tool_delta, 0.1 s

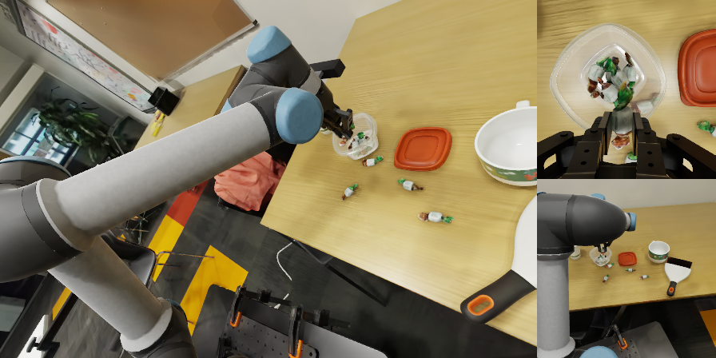R -166 463 484, 0 100 0, 76 0 -65, 18. Camera 585, -54 60 60, 74 67 0

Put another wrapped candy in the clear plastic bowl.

R501500502500500500482
